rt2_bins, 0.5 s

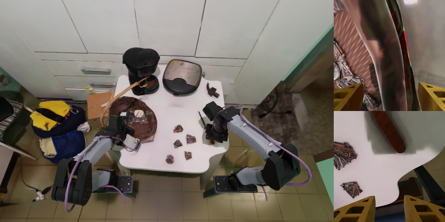R 198 -196 123, -1 -1 -100, -27 -96 1, 26. L 248 246 41, 40 -22 -89, -78 43 -45, 55. Camera -119 43 972, 49 -1 -87, 0 -100 1

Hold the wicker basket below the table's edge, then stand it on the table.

0 128 128 128 128 128 128 190 128 128 127 128 128 127 118
